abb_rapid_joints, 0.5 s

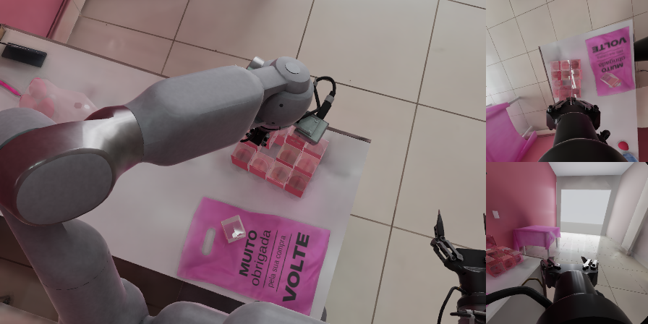R joints -97 64 72 135 36 -35 -25, 420 -332 147, 94 23 -27, 25 -97 2, 88. L joints 90 77 -64 -102 -69 29 55, 445 102 175, 12 10 -99, -97 21 -9, 2. Camera 104 26 1110, 28 9 -96, 32 -95 0
T_ROB_R: MoveAbsJ [-97.2,63.8,71.9,134.9,36.1,-34.9,-25.0], vmax, fine, tool0;
T_ROB_R: g_MoveTo 87.8;
T_ROB_L: MoveAbsJ [90.3,77.0,-64.4,-102.1,-69.4,29.0,54.8], vmax, fine, tool0;
T_ROB_L: g_MoveTo 2.3;

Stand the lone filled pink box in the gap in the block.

T_ROB_L: MoveAbsJ [91.5,79.5,-64.7,-101.0,-72.9,31.0,53.1], vmax, fine, tool0;
T_ROB_L: g_MoveTo 0.5;
